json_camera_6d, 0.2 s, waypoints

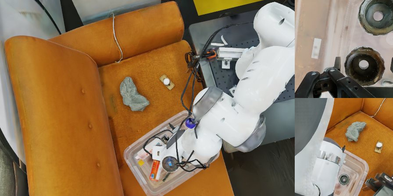R 130 238 1445, 12 -7 99, 66 76 -3, 76. Camera 1499, 0 -21 -98
{"arm": {"position": [0.130, 0.238, 1.445], "rotation": [0.747, -0.652, -0.131, 0.655, 0.755, -0.027], "gripper": 0.076}}

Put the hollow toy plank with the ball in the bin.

{"arm": {"position": [0.128, 0.237, 1.420], "rotation": [0.747, -0.652, -0.131, 0.655, 0.755, -0.026], "gripper": 0.076}}
